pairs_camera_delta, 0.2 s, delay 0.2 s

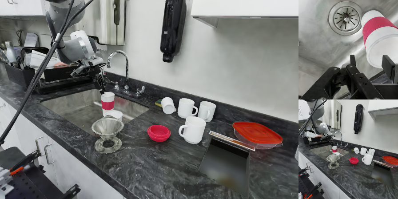R -288 -54 917, 25 86 45, -11 -43 89, 44. Camera 378, 9 -92 -38

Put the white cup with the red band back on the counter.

position x=-1 y=+1 z=+3 rotation rx=-0.1 ry=+0.1 rz=+0.4 grip=-1
